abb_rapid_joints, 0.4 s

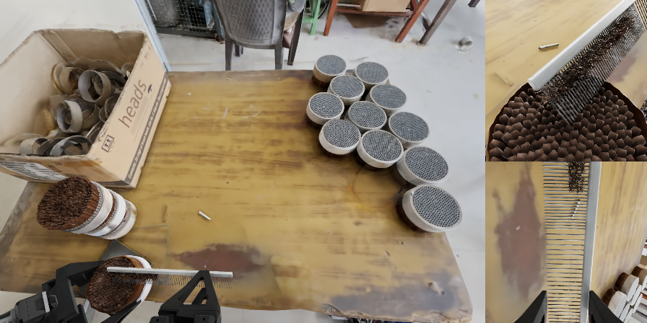R joints -34 10 69 -94 11 23 76, 418 45 107, 71 6 -70, 70 6 71, 29. L joints 5 -32 -17 80 23 -40 -11, 411 193 50, 58 -69 -44, -76 -64 1, 75. Camera 444 -28 443, 46 8 -89, 6 -100 -6
T_ROB_R: MoveAbsJ [-34.1,10.3,68.6,-93.7,11.2,23.1,76.2], vmax, fine, tool0;
T_ROB_R: g_MoveTo 29.3;
T_ROB_L: MoveAbsJ [5.3,-31.9,-17.3,80.3,23.3,-39.8,-10.6], vmax, fine, tool0;
T_ROB_L: g_MoveTo 75.1;

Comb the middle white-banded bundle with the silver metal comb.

T_ROB_R: MoveAbsJ [-30.9,9.9,66.2,-101.0,11.7,27.0,84.5], vmax, fine, tool0;
T_ROB_R: g_MoveTo 10.1;
T_ROB_L: MoveAbsJ [5.1,-31.8,-17.1,80.5,22.6,-39.1,-9.9], vmax, fine, tool0;
T_ROB_L: g_MoveTo 59.6;
